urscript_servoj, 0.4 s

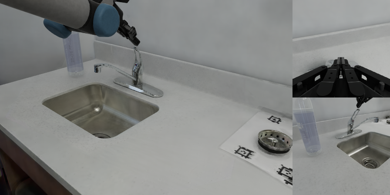R joints -181 -70 93 -157 -101 11, 747 76 204, 68 -19 -71, -28 -96 0, 1. Camera 80 -487 404, 71 55 -44, 61 -79 0
servoj([-3.1588, -1.2212, 1.6298, -2.7443, -1.7544, 0.1918])
rq_move(251)

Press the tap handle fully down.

servoj([-3.1637, -1.1920, 1.6091, -2.7553, -1.7510, 0.1883])
rq_move(255)
